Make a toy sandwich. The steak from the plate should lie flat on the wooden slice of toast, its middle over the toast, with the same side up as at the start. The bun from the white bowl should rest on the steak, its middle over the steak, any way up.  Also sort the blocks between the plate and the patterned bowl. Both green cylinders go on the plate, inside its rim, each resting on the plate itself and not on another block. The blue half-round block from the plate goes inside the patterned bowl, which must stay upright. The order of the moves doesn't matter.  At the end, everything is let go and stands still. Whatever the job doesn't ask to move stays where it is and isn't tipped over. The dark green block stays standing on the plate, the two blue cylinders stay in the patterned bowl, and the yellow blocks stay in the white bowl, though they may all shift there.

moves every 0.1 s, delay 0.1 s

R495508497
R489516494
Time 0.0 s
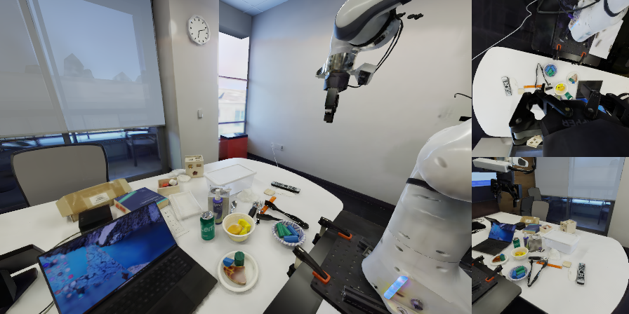C520 R586522403495598483445483418088e633447302

R482527489500501500500
R475535486501502500500
R471538484501503500500
R469539483502505501500
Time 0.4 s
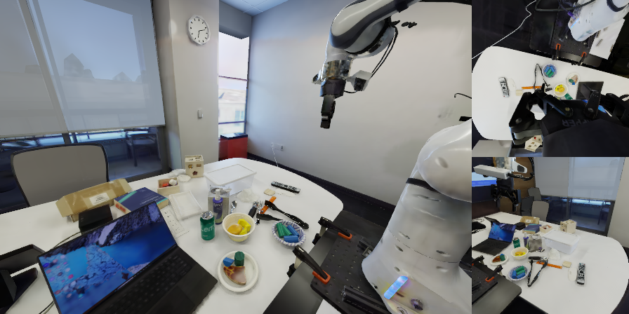C520 R582530400496598483445484418088e632447302

R469539482502506501500
R470538482502506501500
R471538482502506501500
R470539482502506502500
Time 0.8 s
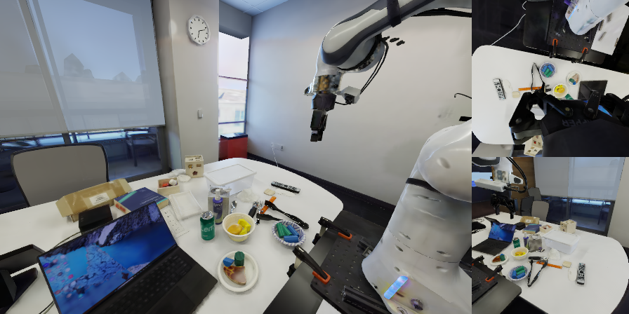C520 R575540396496599484442485420088e632446302

R471538483501506502500
R471539482501506501500
R470539483501507501500
R471538483501507501500
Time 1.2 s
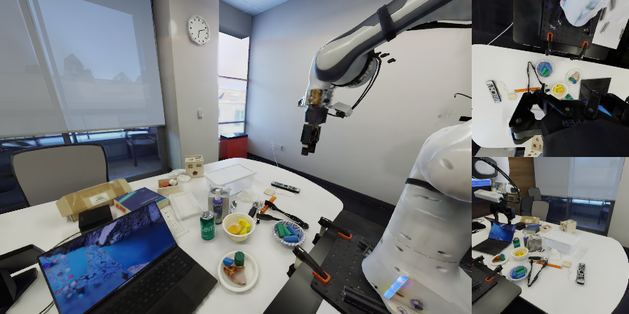C520 R567551391495599486438486422088e630446304

R471539483501507500500
R471539483501506500500
R471539484501506500500
R471539483501506500500
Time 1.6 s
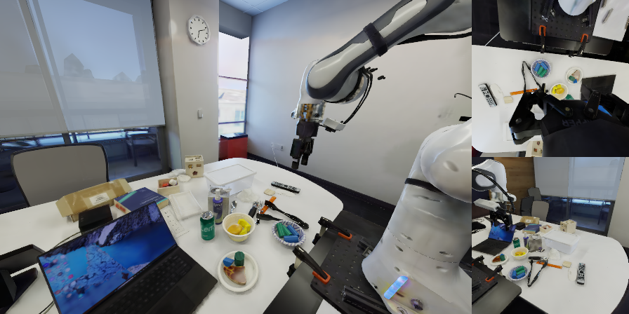C520 R560562386495599487435487425088e627444308

R471540483501507500500
R472539484501506500500
R472540484501506500500
R472541484501506500500
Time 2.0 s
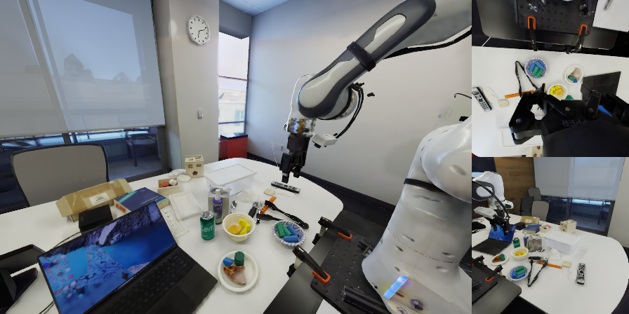C520 R551574381495599489431488429088e619442315

R473540484501507500500
R473541484500507500500
R472541484500507499500
R473541485500506499500
